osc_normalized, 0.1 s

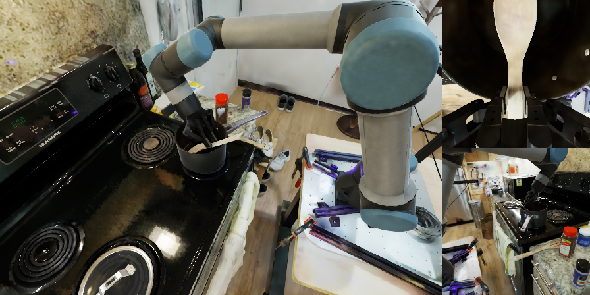R 532 156 354, -58 10 -81, -17 -99 0, 20. Camera 315 551 845, 26 -59 -76, -91 -41 0

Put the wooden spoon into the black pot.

[-0.004, -0.003, 0.001, 0.000, 0.000, 0.000, 0.99]
